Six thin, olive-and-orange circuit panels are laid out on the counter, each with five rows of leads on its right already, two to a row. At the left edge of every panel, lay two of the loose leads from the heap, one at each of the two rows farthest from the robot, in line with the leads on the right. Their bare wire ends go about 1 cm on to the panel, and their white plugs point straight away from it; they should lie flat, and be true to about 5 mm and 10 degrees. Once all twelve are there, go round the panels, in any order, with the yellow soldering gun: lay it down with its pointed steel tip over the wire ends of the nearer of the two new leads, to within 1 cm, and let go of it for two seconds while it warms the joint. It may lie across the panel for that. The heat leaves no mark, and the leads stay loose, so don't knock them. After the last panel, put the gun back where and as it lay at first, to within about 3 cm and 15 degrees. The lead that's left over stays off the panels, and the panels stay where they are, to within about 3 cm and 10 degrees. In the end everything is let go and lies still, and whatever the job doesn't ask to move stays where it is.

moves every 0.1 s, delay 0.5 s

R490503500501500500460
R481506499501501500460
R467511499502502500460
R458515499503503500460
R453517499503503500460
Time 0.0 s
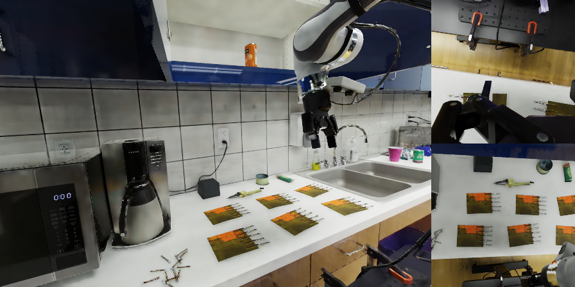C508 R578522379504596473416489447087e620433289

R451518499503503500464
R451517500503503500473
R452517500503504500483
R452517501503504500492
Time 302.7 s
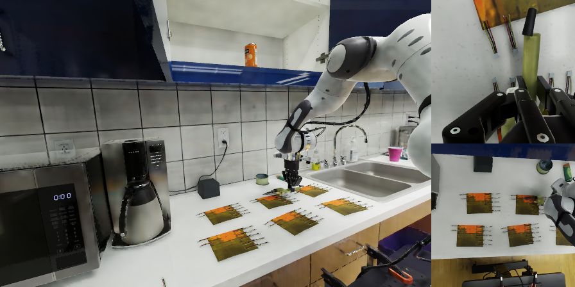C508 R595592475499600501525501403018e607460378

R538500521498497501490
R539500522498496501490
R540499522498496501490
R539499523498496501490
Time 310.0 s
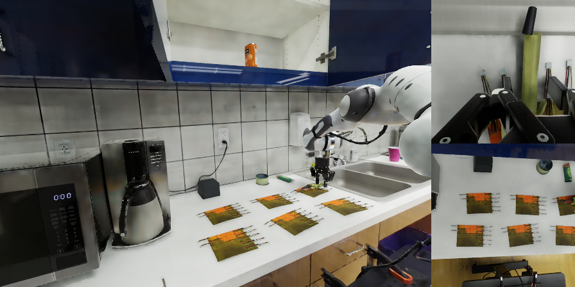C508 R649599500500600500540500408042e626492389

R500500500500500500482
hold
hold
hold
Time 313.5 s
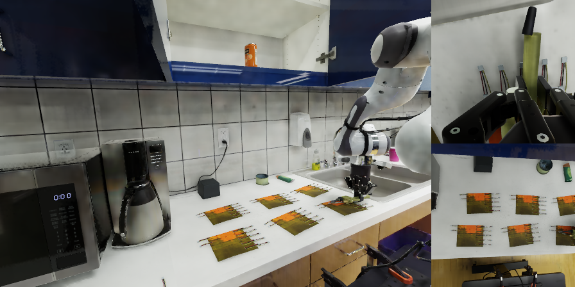C508 R662597449500600499522499402018e632454366

R504499504
R503499504
R502500504
R501500504
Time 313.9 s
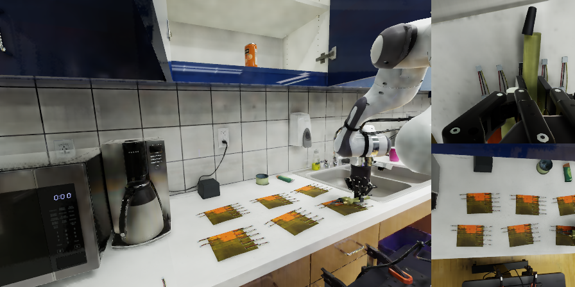C508 R662598448500600499522499402018e632455367

R501500504
R500500503
hold
hold
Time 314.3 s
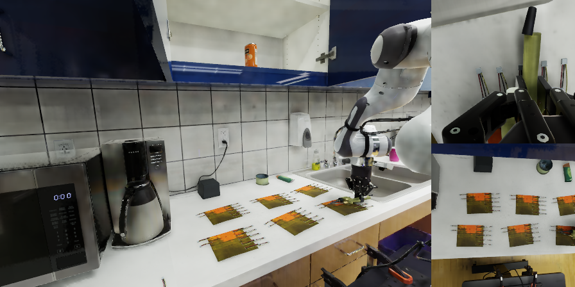C508 R663598448500600500521500402018e632455367

hold
hold
hold
hold
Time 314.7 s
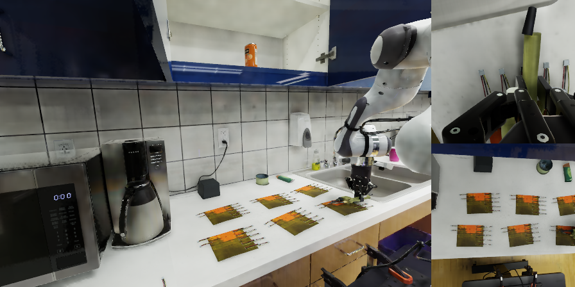C508 R663598449500600500520500402018e632455367

R500500499499500500530
R500500499499500501530
R500500499499500501530
R499500498499500501521
R499501497499500501513
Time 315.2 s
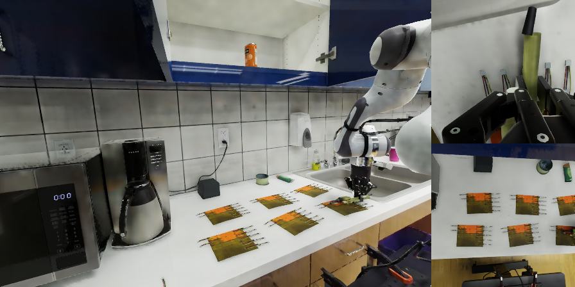C508 R663598450500600500520500402018e632455367

R499501497
R499501498
hold
hold
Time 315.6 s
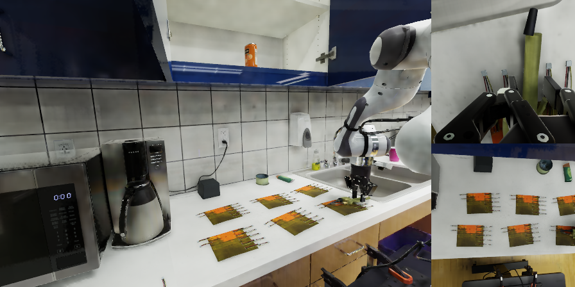C508 R663598450500600500520500402040e632455367

hold
hold
hold
hold
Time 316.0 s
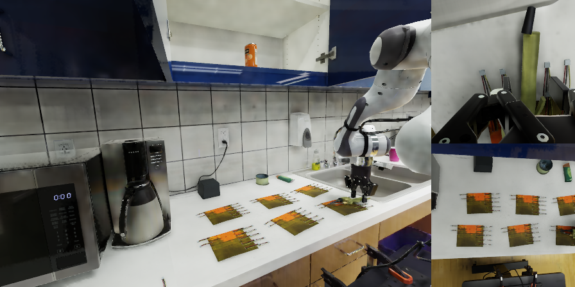C508 R663598449499600500520500402049e632455367

R500501500
R500503501
R499503501
R500502501
hold
hold
R500500502
R500500502
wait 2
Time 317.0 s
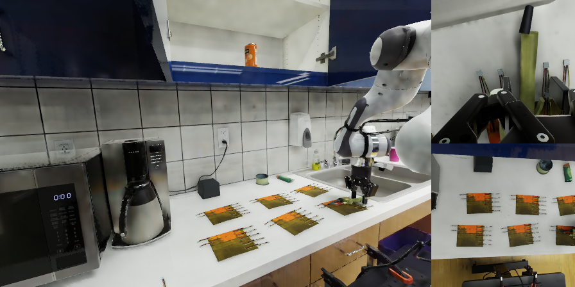C508 R663599449499600499520499402049e632456367

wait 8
R500500501501500499460
R500500501501500499460
R500500500500500499460
R500500499500500500464
R500500499500500500473
R500500499500500500482
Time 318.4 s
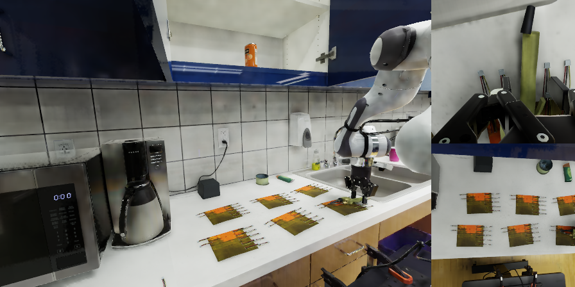C508 R663599449499600499520499402049e632456368

R500500499500500500482
R500500499500500500482
hold
hold
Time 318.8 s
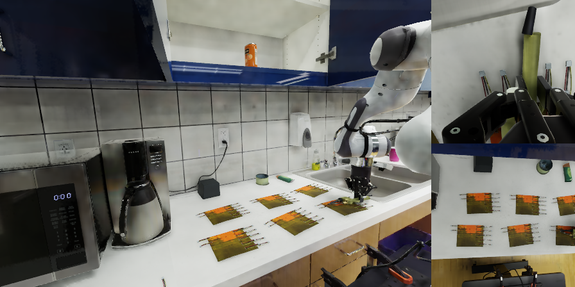C508 R663599449499600500520500402018e632456368

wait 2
R499491499
R498481498
R488473494
R477466490
R464467483
R456472477
R451479474498501500490
R450484473
R452487474
R454489475
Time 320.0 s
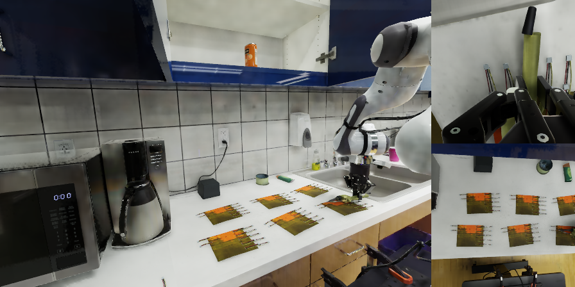C508 R661595450499600501521501402018e631453366

R455489475
R455489476
R456488476501501498490
R456488476
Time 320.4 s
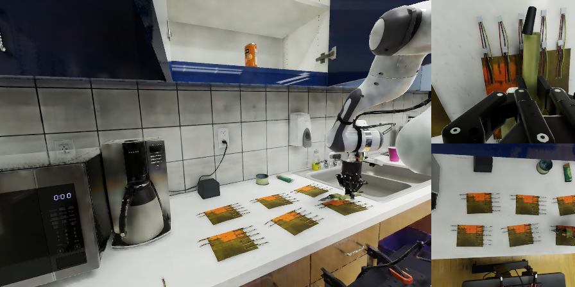C508 R647592445498600499522500403018e625448362

R457488476
R457488477
R458488477
R458489478
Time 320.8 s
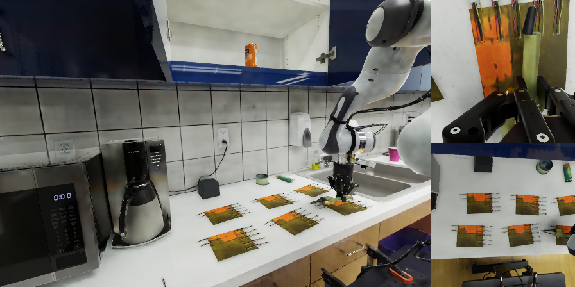C508 R633592439498600499523499403018e620444359

R459490478
R459490478
R462493480
R467496482
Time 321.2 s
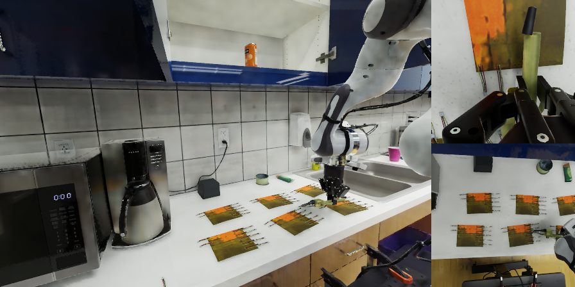C508 R619591433498600499523500403018e615441356

R473497485
R482501489
R489503492501501498490
R493505495
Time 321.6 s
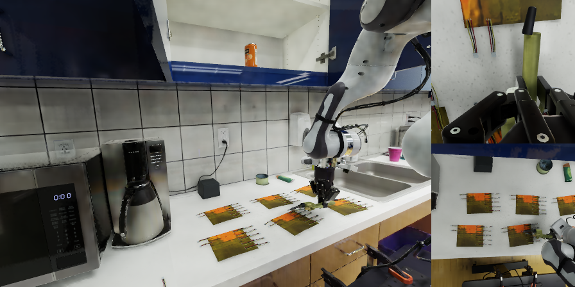C508 R606591427498600499523499403018e610439353

R495506497
R497506499
R499507500
R501507501
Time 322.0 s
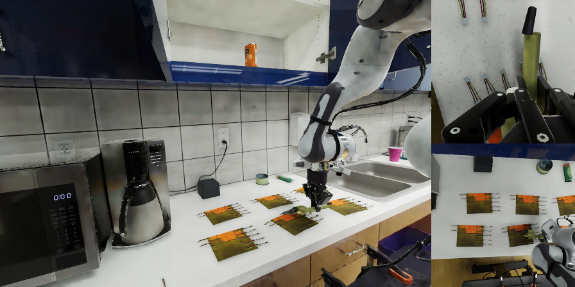C508 R597593423498600499523499403018e607439353

R502508501
R502507502
R502505502
R502502503
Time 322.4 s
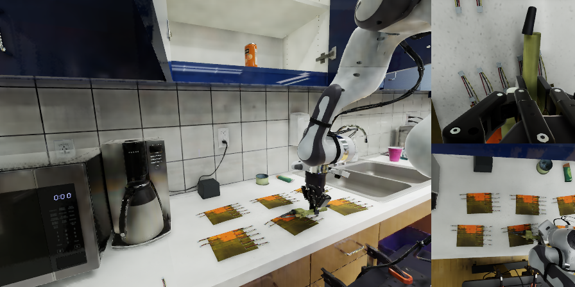C508 R595595421499600499523499403018e606439353

R502500503
R502499504
R502498504
R502498504
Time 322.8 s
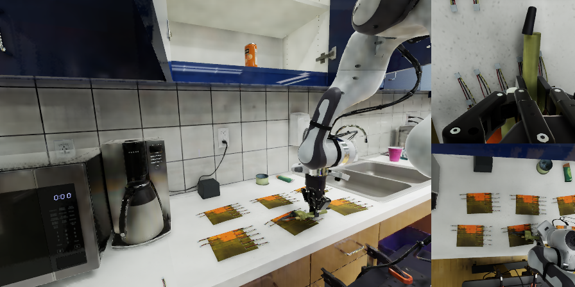C508 R594597421499600499523499403018e606440355

R501498504
R501498503
R501498502
R501499501
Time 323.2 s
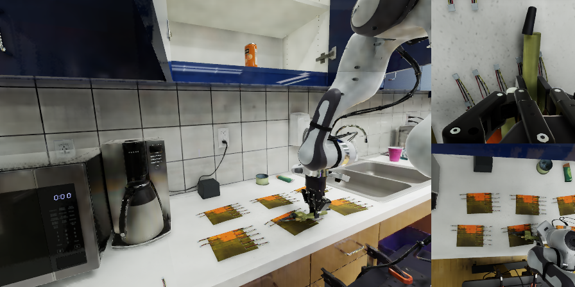C508 R594598421499600499523499403018e606441356

hold
hold
hold
hold
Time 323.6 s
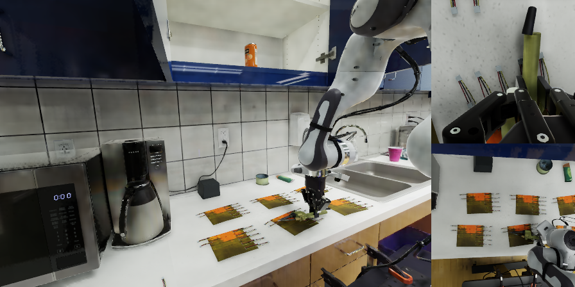C508 R595598421500600500522500403018e606441356

R500500499500499500530
R500500499500499500530
R500500499500500500530
R500500499500500500521
R500500499500500500513
hold
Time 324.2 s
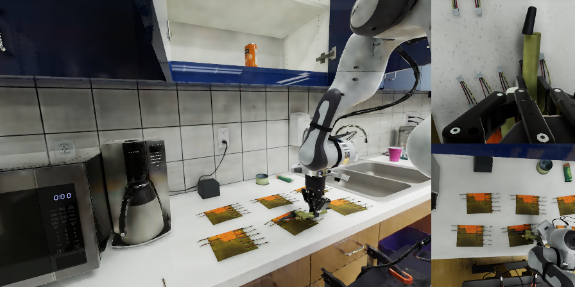C508 R595598422500600500522500402018e606441356

hold
hold
hold
hold
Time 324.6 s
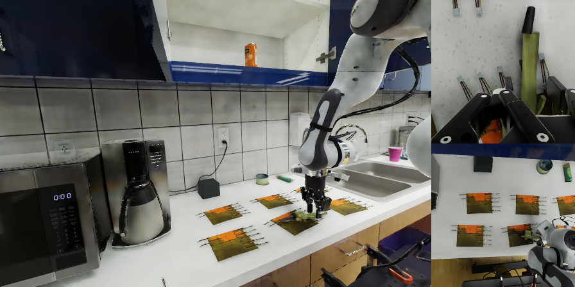C508 R595598422500600500522500403046e606441356

hold
hold
hold
R500501499
R500503499
R500503499
R500502499
R500502500
R500502500
R500502500
R500502500
R499502500
R499502500
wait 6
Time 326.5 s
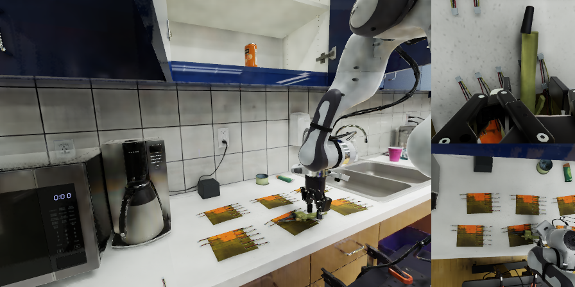C508 R595598421500600500522500403048e606441356

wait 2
R500500501500500500460
R500500501500500500460
R500500501500500500460
R500500501500500500464
R500500501500500500473
R500500501500500500482
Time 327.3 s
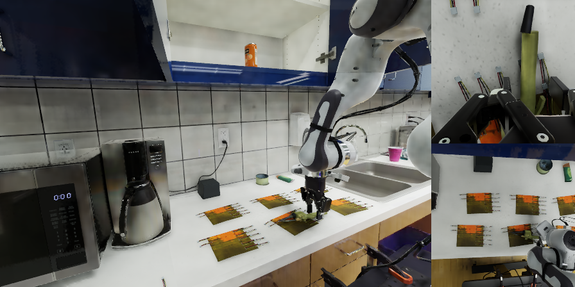C508 R595598421500600500522500403047e606441357

R500500501500500500482
R500500501500500500482
hold
hold
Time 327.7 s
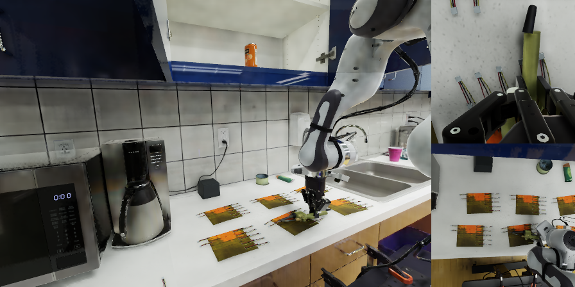C508 R595598421500600500522500403018e606441356

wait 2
R499490500
R498480500
R487472496
R476466490
R464468482
R457474476
R454481471
R454487470497500500490
R456490470
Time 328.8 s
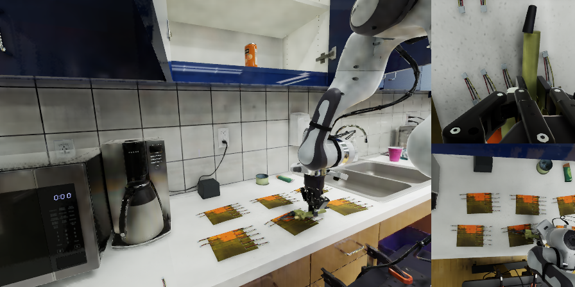C508 R593596423500600501523501403018e605440355

R458491472
R459491473
R459491474
R459491474
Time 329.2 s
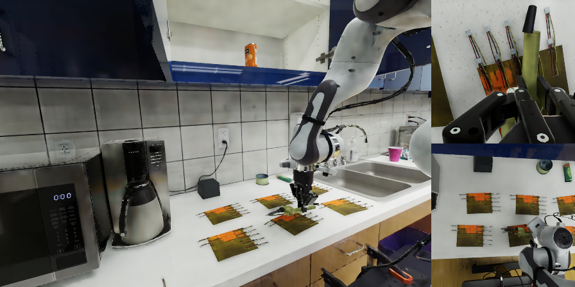C508 R580591420499600502524502403018e601437350

R459491475
R459491476
R459492477
R459492479
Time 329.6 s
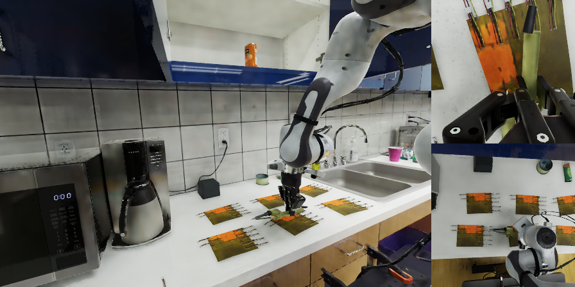C508 R565591414499600501524502403018e597437348

R458493481
R461498483
R465502485498499498490
R471505487
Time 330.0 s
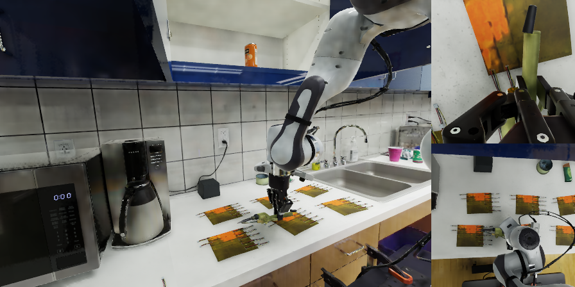C508 R551590408498600501524501403018e593437347

R480509490498499498490
R486511493
R491512496
R493511498
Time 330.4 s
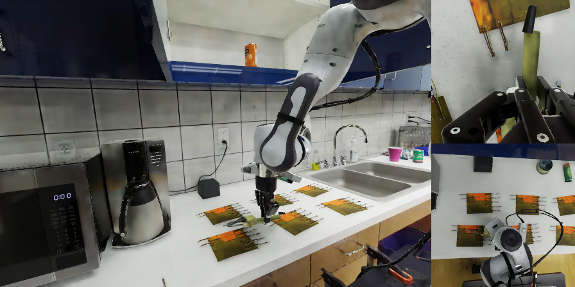C508 R538589402498600501524502403018e589437346

R495509499
R496508500
R498508501
R498508502
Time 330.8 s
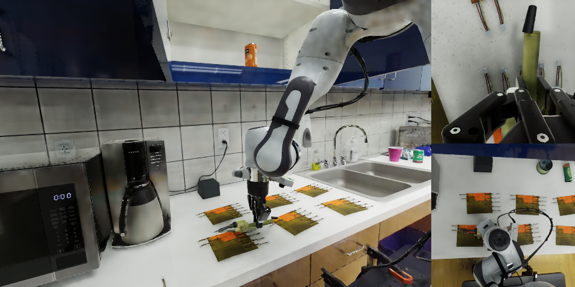C508 R531592399498600501525501403018e585439348

R499508502
R499505501
R498502501
R498499501
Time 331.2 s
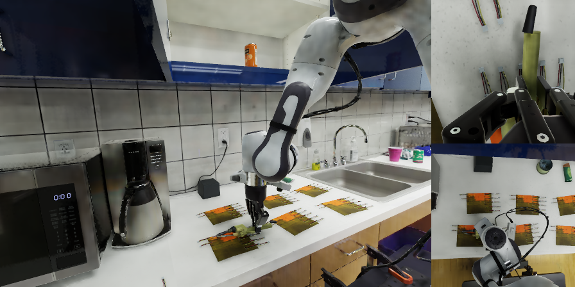C508 R530595398500600499524500403018e583441351

R498498501
R499498501
R499498501
hold
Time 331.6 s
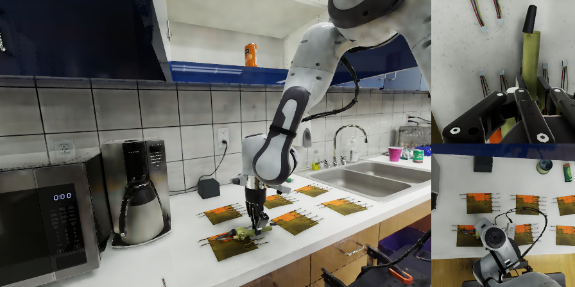C508 R530598398500600499524499403018e582442353

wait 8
R501499500500500500530
R501499500500500500530
R501499500500500500530
R501499499500500500522
R501500499500500500513
